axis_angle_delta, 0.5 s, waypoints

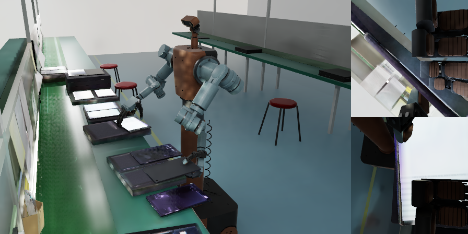R 312 -245 65, -43 9 -90, -86 28 44, 127, tips -75 -60 117, -126 -204 91, -102 -219 84, -14 -82 62, 5 -92 52. L 253 413 32, 94 -28 19, 28 36 -89, 7, tips -74 84 99, -71 112 107, -39 94 85, -12 82 61, 8 92 53. Base. Camera 861 1808 858, -36 -87 -34, -93 38 0

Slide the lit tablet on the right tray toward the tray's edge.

right position: -3.2 -0.2 0.0; rotation: 0.46 0.88 0.08 0.3; gripper: 11.0; thumb: 0.0 0.0 0.0; ring: 0.0 0.0 0.0; little: 0.0 0.0 0.0
left position: 0.0 0.0 0.0; rotation: 0.04 0.27 -0.96 0.1; gripper: 0.0; thumb: 0.0 0.0 0.0; index: 0.0 0.0 0.0; middle: 0.0 0.0 0.1; ring: 0.0 0.0 0.0
